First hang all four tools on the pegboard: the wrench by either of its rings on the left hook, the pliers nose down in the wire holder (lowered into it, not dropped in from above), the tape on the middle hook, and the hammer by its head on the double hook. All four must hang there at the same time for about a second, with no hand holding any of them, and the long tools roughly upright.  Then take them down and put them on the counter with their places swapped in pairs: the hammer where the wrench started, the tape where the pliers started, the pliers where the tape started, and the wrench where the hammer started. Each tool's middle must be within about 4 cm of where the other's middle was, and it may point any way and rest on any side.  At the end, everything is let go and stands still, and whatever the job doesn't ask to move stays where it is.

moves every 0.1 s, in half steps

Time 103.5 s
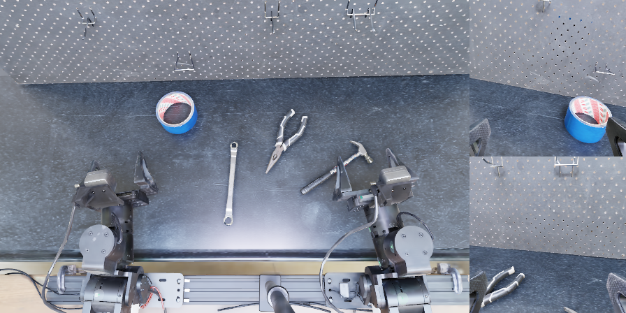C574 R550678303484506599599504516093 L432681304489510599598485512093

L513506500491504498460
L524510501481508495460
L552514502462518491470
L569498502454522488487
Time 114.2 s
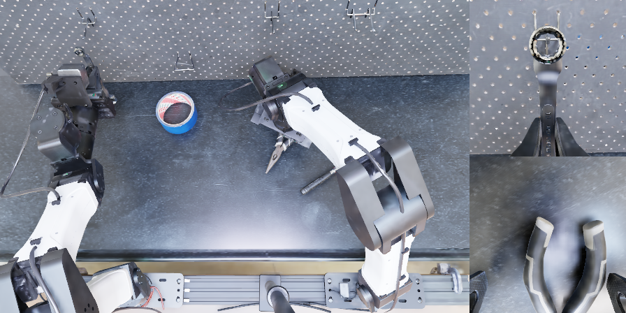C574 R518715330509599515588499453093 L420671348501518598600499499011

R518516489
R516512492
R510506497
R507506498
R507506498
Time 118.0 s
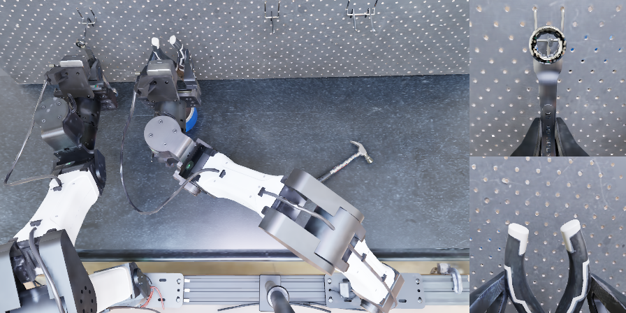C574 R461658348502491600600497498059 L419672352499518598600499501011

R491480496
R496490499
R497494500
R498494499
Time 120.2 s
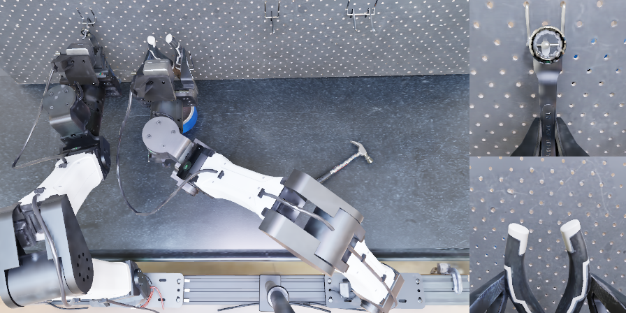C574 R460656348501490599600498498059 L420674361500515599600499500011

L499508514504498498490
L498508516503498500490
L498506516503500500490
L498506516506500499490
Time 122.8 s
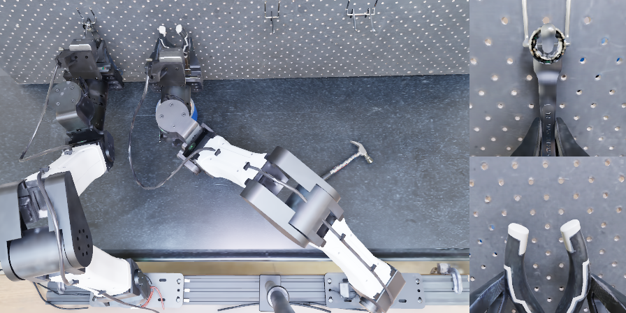C574 R460669361501488599600506500059 L420675365500510600600499500011

R508566503493502500490
R508566503494502498490
R508564503494502498490
R509560502495502496490
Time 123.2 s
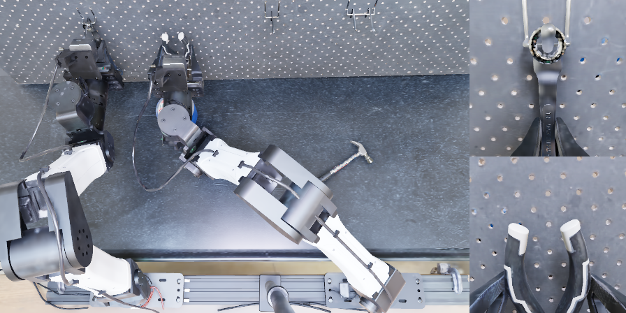C574 R460676361501489599600506500059 L420675365500510600600499500011

R509554502495502496490
R509544502495502496490
R509532502495502496490
R509526502
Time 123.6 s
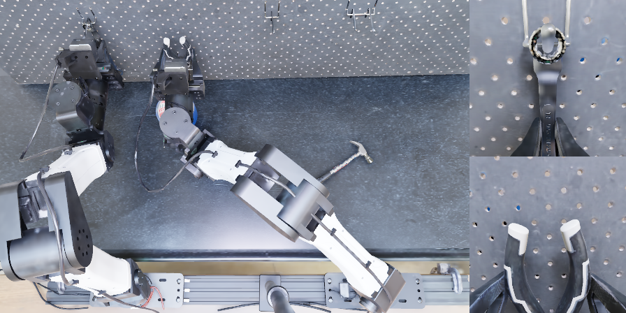C574 R460679361501489599600506500059 L420675365500510600600499500011

R509524502
R509524502
R509526502
R509522502
R506516502
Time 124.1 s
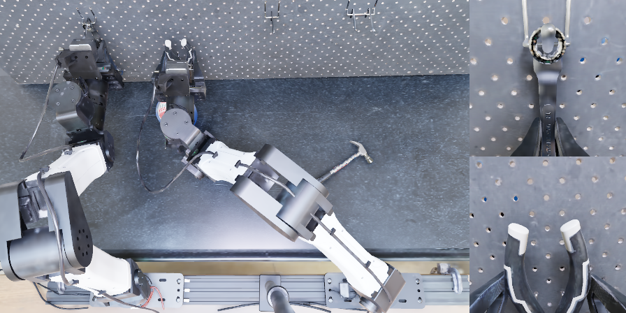C574 R461681361501490600600505500059 L420675365500510600600499500011

R504510501
R502506501
R500506500
R500506500
R500506500
R502504501
R500504500
R500504500
R500504500
R500504500
R500504500
R500504500
R500504500
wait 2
R500504500
hold
R501504498500500500526 L498502499500500500531
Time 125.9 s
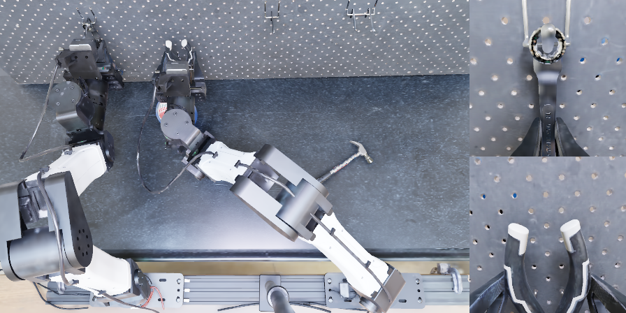C574 R461682361501490600600505500061 L420675365500510600600499500016

R501504498500500500526 L498502499500500500531
R501504498500500500521 L500500480500500500521
R501492498 L499502462
R501484483 L503504437
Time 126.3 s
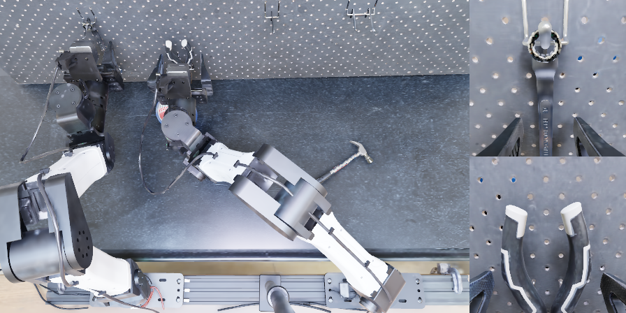C574 R461685361501492600600504500084 L420676363500510600600499500041

R501486466 L508500420
R510488440500502503500 L509500432492498494500
R513478417 L508506446483498489500
R546466417491500506500 L519524452461496475500
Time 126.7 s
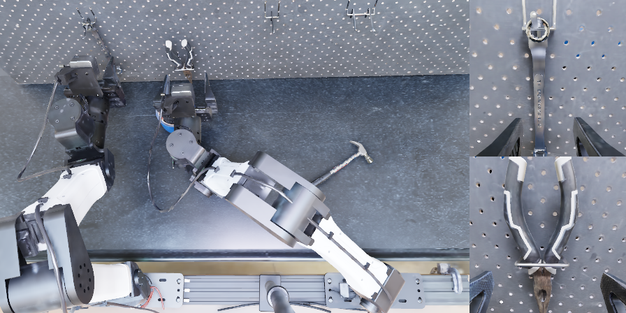C574 R463693351499497600600498501084 L422677354500519598600495501041

R578454431480498507500 L532534449444494465500
R610450441468502513500 L546526452435488460500
R623452448463504522500 L552504462433482462500
R628462451456508534500 L552504464430474469500
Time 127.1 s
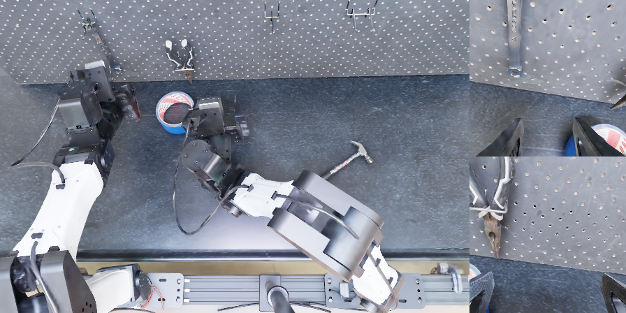C574 R482694338501524597599487502084 L431688344505564576597478512041

R622472452453512542500 L552514464425468476500
R612476452448522551500 L549526469424464487500
R604480453448530556500 L544542468422462496500
R598484454447538560500 L535538474435466506500
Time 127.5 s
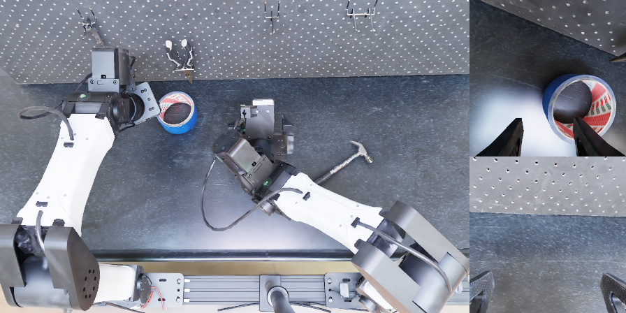C574 R507697328511558581599493491084 L442694336502593536592485535041

R593486457447542560500 L527532481449470511500
R585484461447550560500 L515520487466476512500
R573478467450556560500 L507516490477482510500
R565476471454560558500 L499508494487486508500
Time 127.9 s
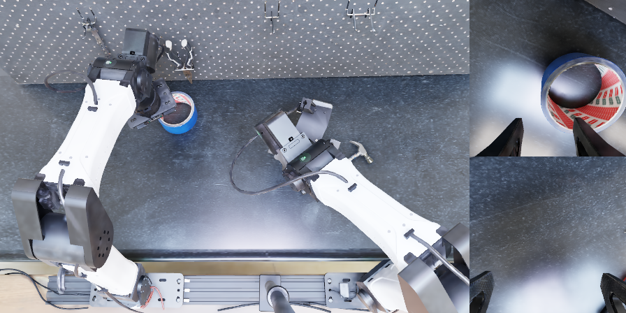C574 R529701317520586547592500461084 L446697334495599516589497545041

R565480471453562555500 L495504496494492505500
R561480473457562550500 L494502495496494505500
R554482478460560545500 L495502494496496505500
R540486487468552539500 L496502492
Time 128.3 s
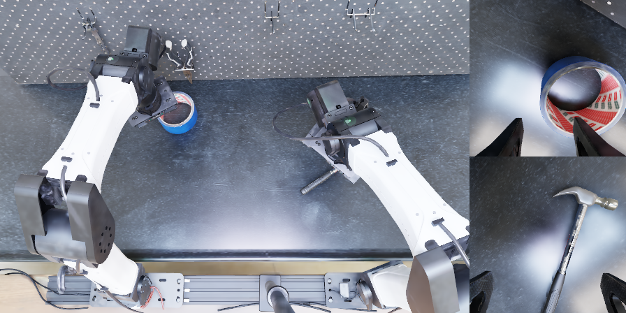C574 R544702310513598512571499430084 L446697334494599515588498548041

R532492491473544532500 L496504492
R517488501485530523500 L496504495
R510484507494520518500 L496504495
R499482514500510513500 L498502496
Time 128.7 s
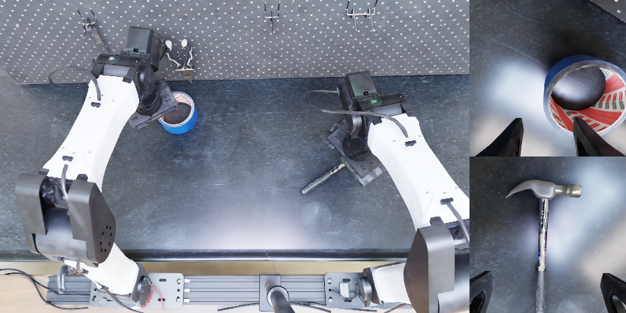C574 R549703307504600496558494419084 L445697334492599514588500548041

R497480518504506508500
R494480521506502505500
R497480520508502503500
R497480520509502502500
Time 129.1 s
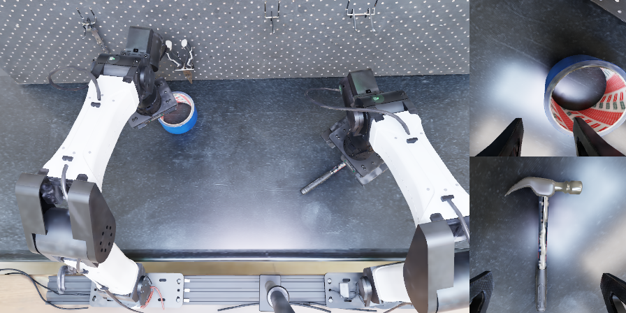C574 R548703307502600495557495418084 L445697334492599514587500548041

R498482519509502502500
R499484514509500502500
R500490510
R500490507
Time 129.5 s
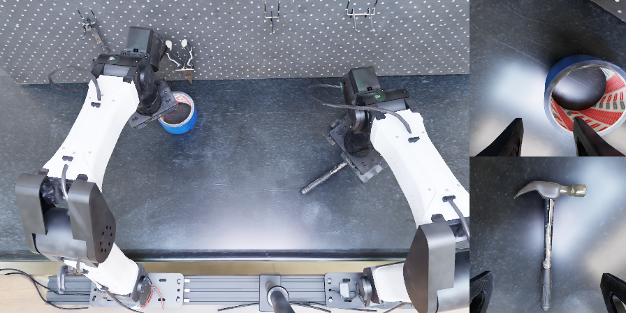C574 R548702308501600496556496417084 L445697334492599514587500548041

R499492504
R500492503
R500494503
hold
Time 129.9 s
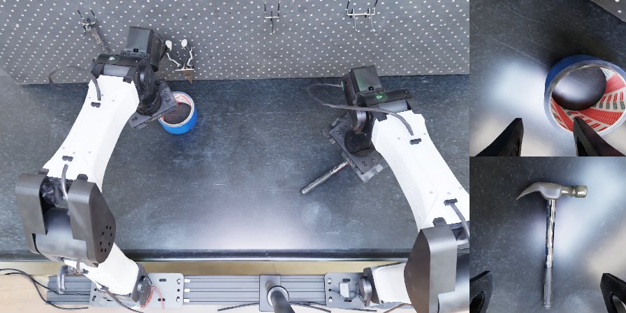C574 R548701308501600498556498417084 L445697334492599514587500548041

hold
hold
R502518501500502500460 L502516494
R502536501500502500460 L503532490
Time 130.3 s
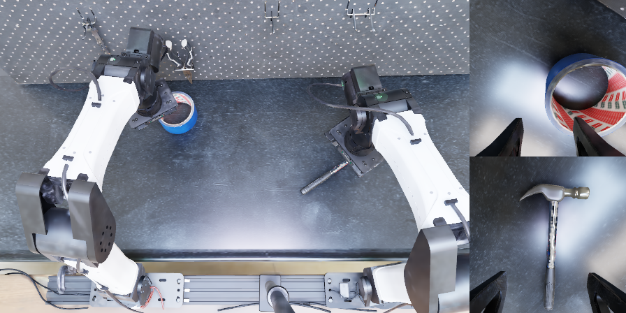C574 R548701310501600500556500417054 L445699333492599513588501548041

R502556497497504500479 L502546491
R505576481490504500500 L500546497
R505582476487504498500 L498548503
R505582474484504498500 L495554504
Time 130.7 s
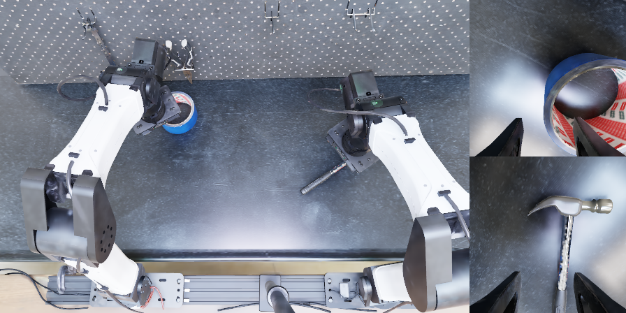C574 R548708312500600503556503417042 L446705333492599515588500548041

R505570474487502498500 L493554502
R505562474487502498500 L493550500
R505548474487502498500 L493532500
R505538474487502498500 L496520499
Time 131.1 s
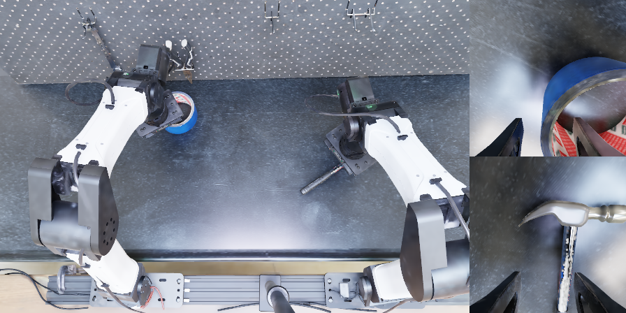C574 R548714312500600502555502417042 L446711333492599514588501548041

R504532475488502499500 L496514499
R504530475488502499500 L494514501
R504530475488502499500 L493514500
R504530475488502499500 L493514500
R502522481491502498500 L497510498
